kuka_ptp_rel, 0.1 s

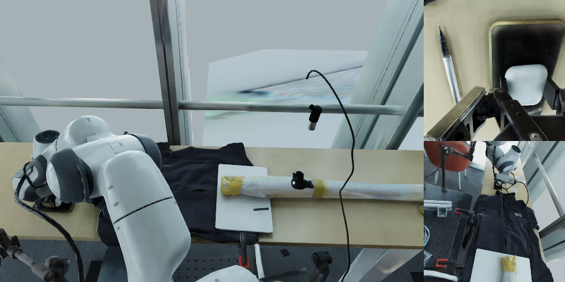R joints 33 62 17 -81 -8 153 -45, 491 577 28, -2 28 -96, -100 -1 2, 45. Camera -135 -38 978, 71 4 -70, 5 -100 0

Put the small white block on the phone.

PTP_REL {A1 0.12, A2 -0.06, A3 -0.13, A4 -0.03, A5 0.20, A6 0.01, A7 -0.11}
GRIP(4.7)
